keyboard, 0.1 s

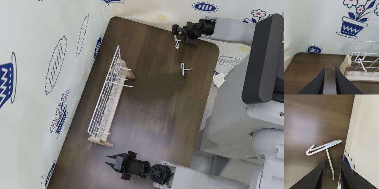R 202 1382 658, -36 91 21, 11 -18 98, 29. L -128 1154 46, -90 37 24, 26 -2 97, 19. Camera 1431, 0 97 25, 100 0 0

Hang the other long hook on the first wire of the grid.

L> w1
